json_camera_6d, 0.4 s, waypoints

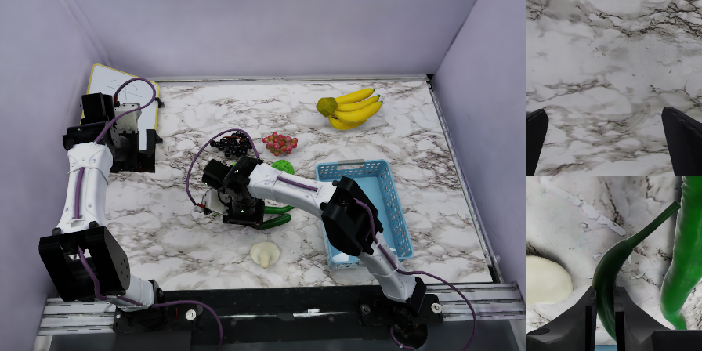R -18 131 986, -5 53 84, 9 -84 54, 14. L -325 -21 918, 0 4 100, 100 0 0, 89. Camera 964, 0 -49 -87
{"right": {"position": [-0.018, 0.131, 0.986], "rotation": [-0.995, -0.101, 0.007, 0.088, -0.840, 0.536], "gripper": 0.014}, "left": {"position": [-0.325, -0.021, 0.918], "rotation": [-0.001, -0.999, 0.040, 1.000, -0.001, -0.001], "gripper": 0.089}}

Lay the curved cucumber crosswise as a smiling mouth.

{"right": {"position": [-0.019, 0.140, 1.002], "rotation": [-0.995, -0.096, 0.014, 0.089, -0.840, 0.536], "gripper": 0.000}, "left": {"position": [-0.325, -0.022, 0.918], "rotation": [-0.001, -0.999, 0.040, 1.000, -0.001, -0.002], "gripper": 0.089}}
